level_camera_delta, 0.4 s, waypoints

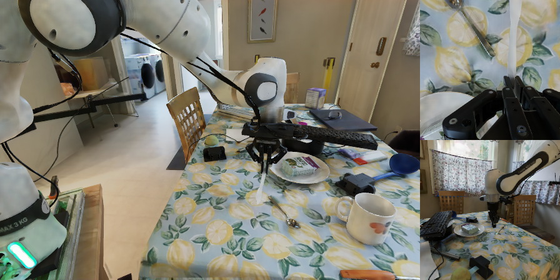R 160 397 572, -2 99 -11, -94 2 34, 11. Camera 482, -2 43 90, 100 6 0

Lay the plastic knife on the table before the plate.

R468534506488484506489
